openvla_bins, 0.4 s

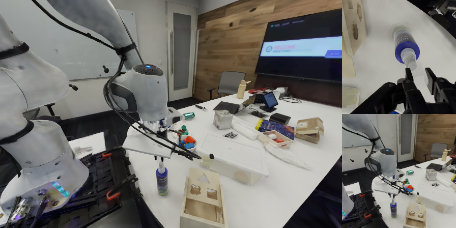R -46 173 482, 3 83 56, -97 -12 22, 24. Camera 590, -1 -90 -44

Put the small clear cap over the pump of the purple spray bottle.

128 135 131 128 128 128 0
